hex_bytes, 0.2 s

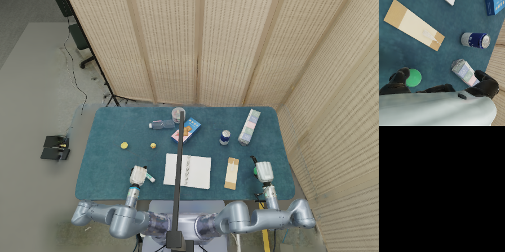R 355 1153 419, -27 83 49, -27 -56 79, 99, tips -10 76 131, -23 163 128, -26 79 87, -42 74 79, -59 69 77. L -301 1277 420, -21 90 39, 50 -25 83, 49, tips 4 85 125, 21 128 146, 30 69 105, 44 68 91, 58 62 77. Camera 1384, 0 86 51, 100 0 0

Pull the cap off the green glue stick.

8008008008008008000008008008008008008008008008008008008008008008006F881887586088C8A08C6800800800800800800800800800800800800800800800
